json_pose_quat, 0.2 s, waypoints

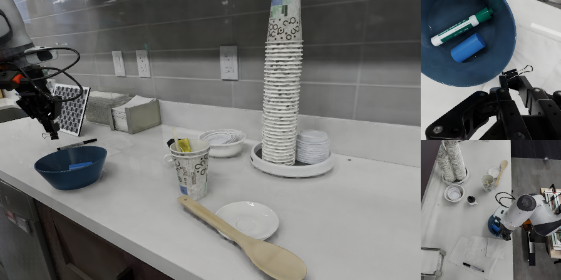R 464 228 141, 20 3 -98, -31 95 -3, 19. Camera 133 -573 341, 75 58 -33, 59 -80 -6
{"arm": {"position": [0.464, 0.228, 0.141], "rotation": [0.101, -0.160, 0.982, 0.000], "gripper": 0.019}}

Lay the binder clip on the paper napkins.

{"arm": {"position": [0.532, 0.312, 0.115], "rotation": [0.088, -0.156, 0.984, 0.014], "gripper": 0.000}}
